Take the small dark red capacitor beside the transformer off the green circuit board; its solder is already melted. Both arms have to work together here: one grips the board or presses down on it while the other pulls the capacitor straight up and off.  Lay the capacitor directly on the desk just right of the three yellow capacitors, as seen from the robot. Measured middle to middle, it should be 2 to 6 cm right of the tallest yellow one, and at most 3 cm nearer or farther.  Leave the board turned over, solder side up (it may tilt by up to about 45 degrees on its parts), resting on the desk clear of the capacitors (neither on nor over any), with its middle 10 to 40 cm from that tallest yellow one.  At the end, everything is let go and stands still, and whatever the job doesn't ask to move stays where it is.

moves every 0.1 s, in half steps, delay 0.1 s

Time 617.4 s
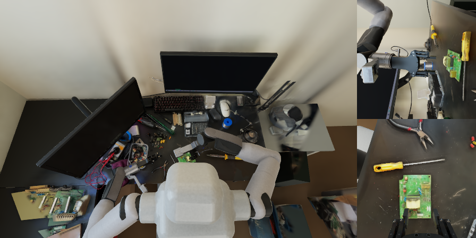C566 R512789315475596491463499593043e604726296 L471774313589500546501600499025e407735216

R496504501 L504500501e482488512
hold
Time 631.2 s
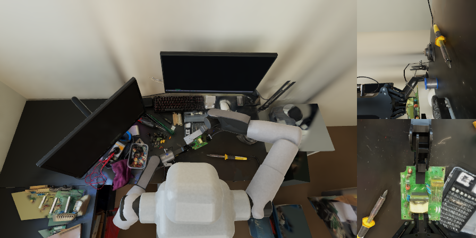C566 R534776336494600497455500589007e605681307 L522778330590501544499600501004e432757232

R500462502
R500458502e501466492
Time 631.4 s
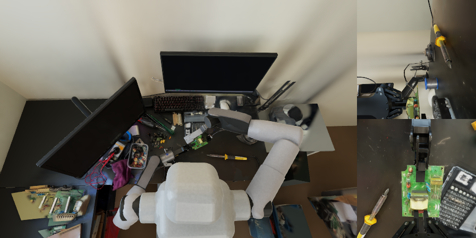C566 R534773336494600497455500589007e605679306 L522778330590501544499600501004e432757232

R500470502e499472494
R501488504
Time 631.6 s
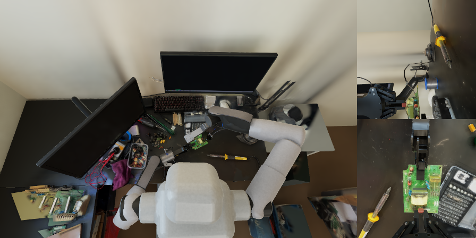C566 R534769337494600497455500589007e605677306 L522778330590501544499600501004e432757232

hold
hold
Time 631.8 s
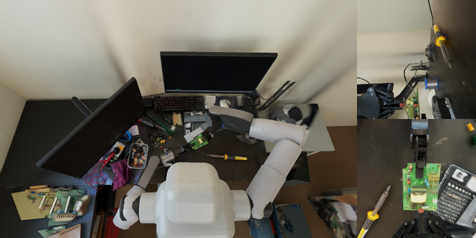C566 R534769337494600497455500589007e605676306 L522778330590501544499600501004e432757232

hold
R479496521
R458496543
R453498548
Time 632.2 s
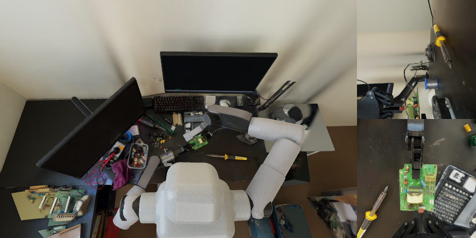C566 R530769341494600498455499589007e601676308 L522778330590501544499600501004e432757232

R447506535
R438514528
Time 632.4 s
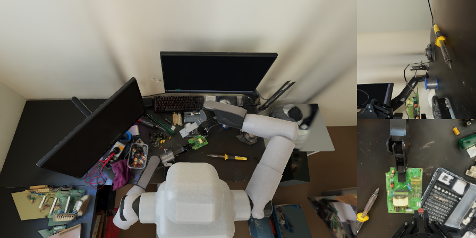C566 R525769345494600498455499589007e596677311 L522778330590501544499600501004e432757232

R438516522
R439522516
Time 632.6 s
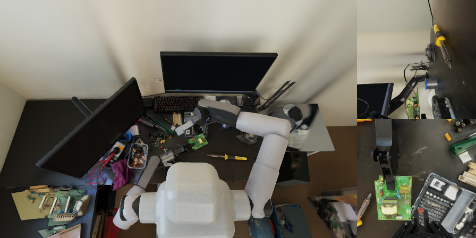C566 R519771347494600498455499589007e590678314 L522778330590501544499600501004e432757232

R434528511e435512521
R439528506e439512518
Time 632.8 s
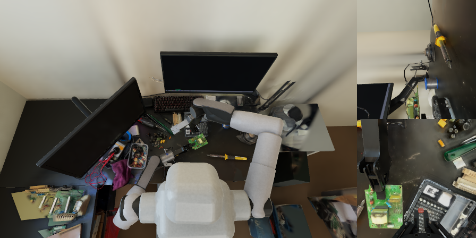C566 R512773349493600497455499589007e584679316 L522778330590501544499600501004e432757232

R445534503
R444544498
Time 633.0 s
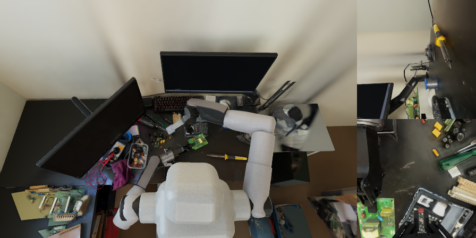C566 R507776350494600498455499589007e578681318 L522778330590501544499600501004e432757232

R446544495
R452548494
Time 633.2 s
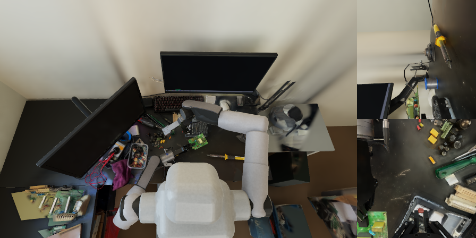C566 R502780349494600498455499589007e573684319 L522778330590501544499600501004e432757232

R457554492
R463554489
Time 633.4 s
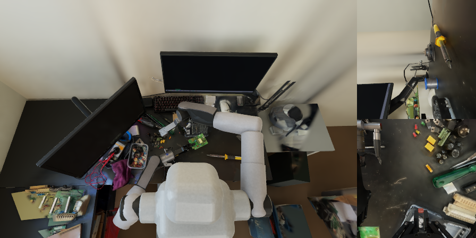C566 R497785349494600498455499589007e568688319 L522778330590501544499600501004e432757232

R479534493
R491530495
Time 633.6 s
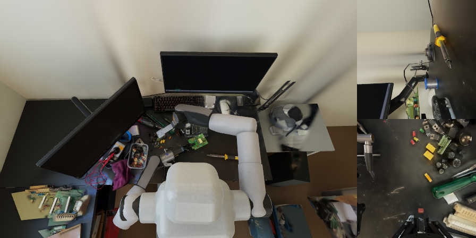C566 R495789348494600497455500589007e566690319 L522778330590501544499600501004e432757232

R494532497
R495534493
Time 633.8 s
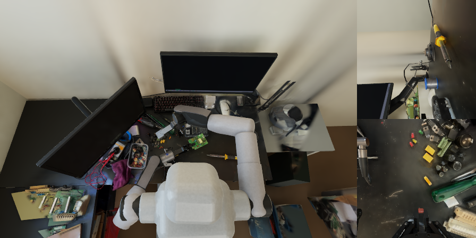C566 R494792348494600498455499589007e564693319 L522778330590501544499600501004e432757232

R497528495e498532498
R497522495e502530498
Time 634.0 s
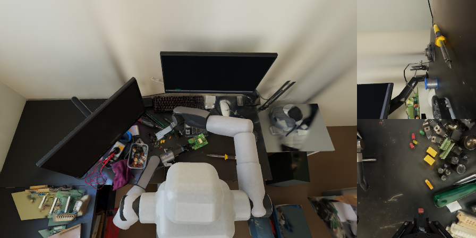C566 R494794348494600498454499589007e564695319 L522778330590501544499600501004e432757232

R495518491
R497516495
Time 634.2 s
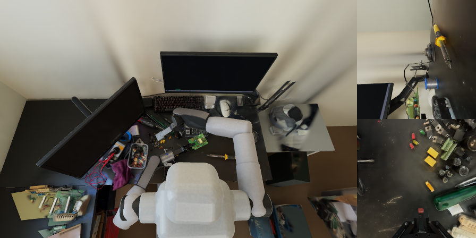C566 R493796347494600497455500589007e564697319 L522778330590501544499600501004e432757232

R496516497
R496516497
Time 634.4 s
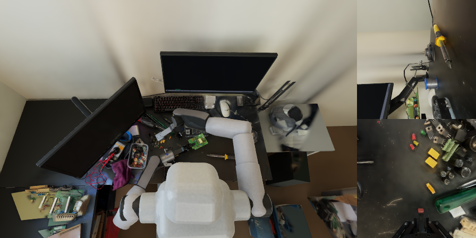C566 R493797347494600497455500589007e563698319 L522778330590501544499600501004e432757232

R498514498
R500508498
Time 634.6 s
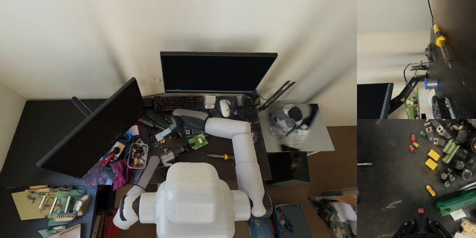C566 R493799347494600497455500589007e563699319 L522778330590501544499600501004e432757232

R502504500
hold
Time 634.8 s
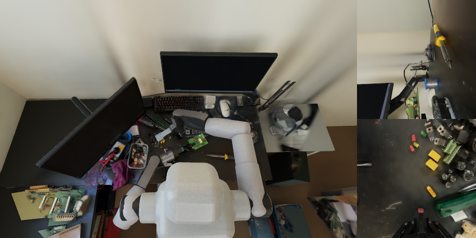C566 R493799347494600497455500589007e563699319 L522778330590501544499600501004e432757232

hold
R500508500
R500514500
R500512498
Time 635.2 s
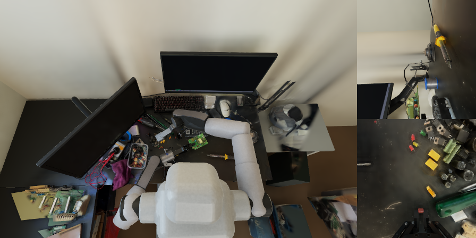C566 R493800347494600497455500589007e563700319 L522778330590501544499600501004e432757232

R502510498
R500508500
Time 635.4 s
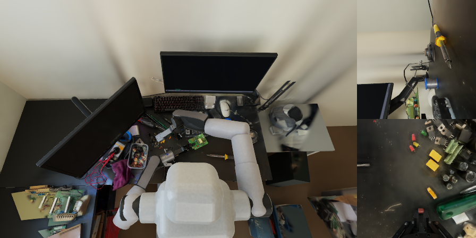C566 R493801347494600497455500589007e562700319 L522778330590501544499600501004e432757232

R500508500
R500506500e506516497
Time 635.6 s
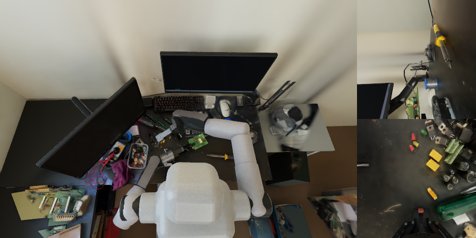C566 R493802347494600498455499589007e562701319 L522778330590501544499600501004e432757232

R500506500e506518497
R500500500500500500500
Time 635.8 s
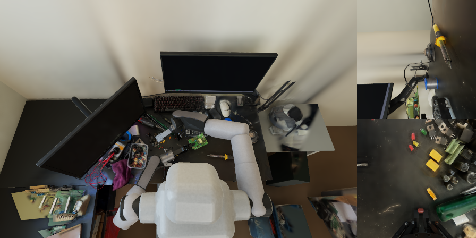C566 R492802347494600498454499589007e562702318 L522778330590501544499600501004e432757232

hold
R500498500
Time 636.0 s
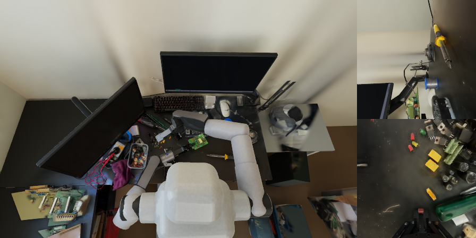C566 R492802347494600498454499589007e563703318 L522778330590501544499600501004e432757232

hold
hold
R500500500500500500512
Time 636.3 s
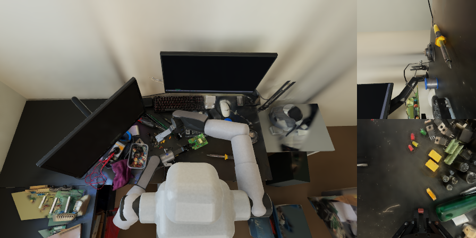C566 R492802347494600498454499589007e563703318 L522778330590501544499600501004e432757232

R500500500500500500512
R500500498500502500509
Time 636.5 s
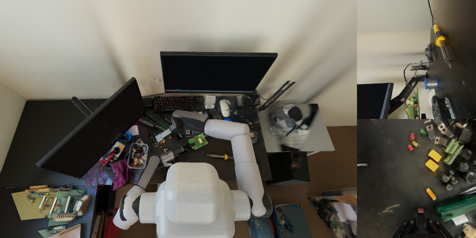C566 R492802347494600498454499589016e563703318 L522778330590501544499600501004e432757232

R500500500
R500498500
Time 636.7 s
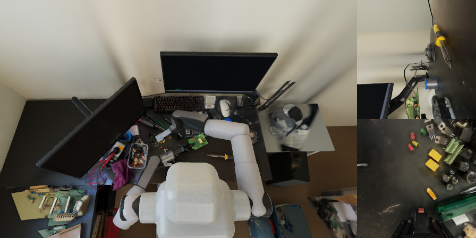C566 R493802347494600498455499589018e563703318 L522778330590501544499600501004e432757232

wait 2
R506470501
R512442500
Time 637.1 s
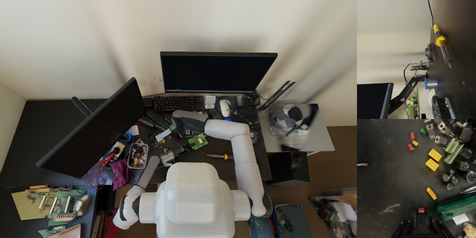C566 R493800347494600497455500589018e564701319 L522778330590501544499600501004e432757232

R515426506
R525430507497500508500
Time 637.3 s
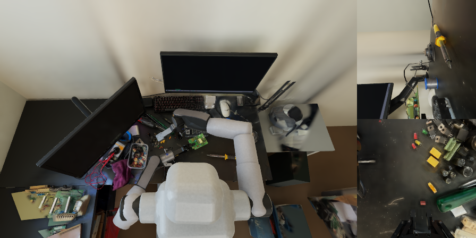C566 R494793347494600498455500589018e567698319 L522778330590501544499600501004e432757232

R537434507494500513500
R545438510494502515500
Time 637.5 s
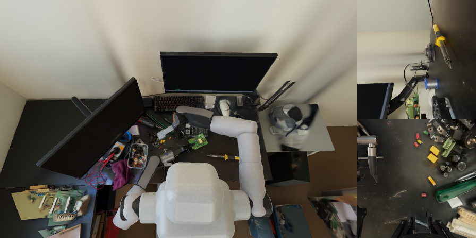C566 R498787347489599495455500589018e573694319 L522778330590501544499600501004e432757232

R549444511492502515500
R557450512492502515500
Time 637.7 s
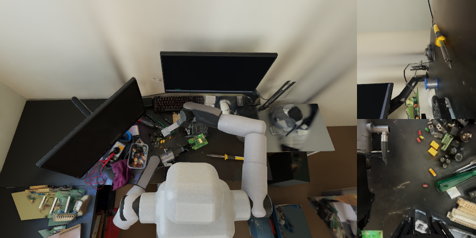C566 R502781347484598492454500589018e581692318 L522778330590501544499600501004e432757232

R559454512494502515500
R563460515494502515500 L500500500472500486496
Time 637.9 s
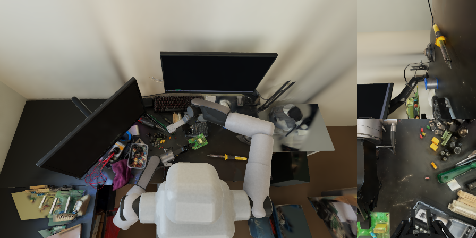C566 R508777348478597489455500589018e588691316 L522778330590501544499600501004e432757231

R566466517492502515500 L500500500443500472496
R566470519492502515500 L500500498438498469496
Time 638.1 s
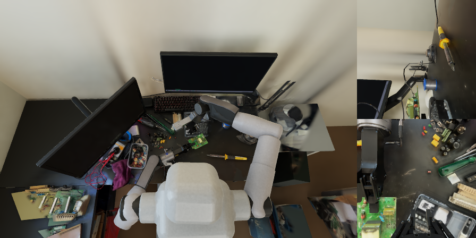C566 R514773349473595486454500589018e594690313 L522778330590501544509598480004e434757230

R567478525492502515500 L500500498440498470496
R571484530492504515500e539490477 L501500496438500467496
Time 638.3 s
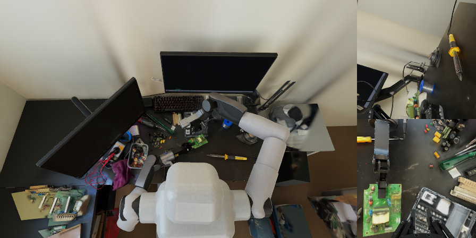C566 R520771351468593483454500589018e599690311 L522778330589501545520589458004e436758229

R567490527492504513500e533490482 L500502498442500470496
R546496520497504506500 L503506496466502485496
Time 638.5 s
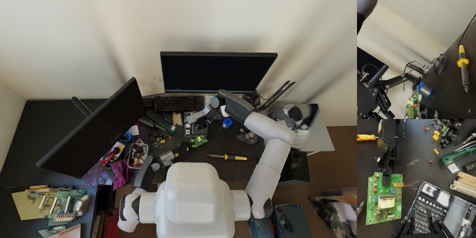C566 R526770354462591481455500589018e602689309 L521777331589500545531574440004e437758229

R519498509 L503506494451502477496
L501500496419500461496
